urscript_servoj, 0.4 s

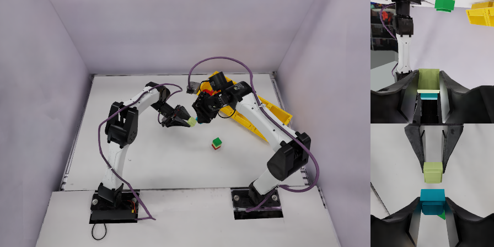R joints 30 92 91 -57 -24 -24, 292 -69 225, 20 59 -78, 89 -45 -11, 31. L joints -25 131 107 -76 62 -84, 308 -21 152, -45 -76 -46, 88 -46 -10, 31. Camera -171 6 947, 51 -1 -86, -2 -100 0
servoj([0.5212, 1.6084, 1.5873, -1.0023, -0.4225, -0.4119]) # right
rq_move(171) # right
servoj([-0.4424, 2.2945, 1.8680, -1.3306, 1.0840, -1.4738]) # left
rq_move(172) # left

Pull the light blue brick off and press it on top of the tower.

servoj([0.4995, 1.6055, 1.6128, -1.1147, -0.3516, -0.3536]) # right
rq_move(255) # right
servoj([-0.4424, 2.2967, 1.8680, -1.3306, 1.0840, -1.4738]) # left
rq_move(255) # left
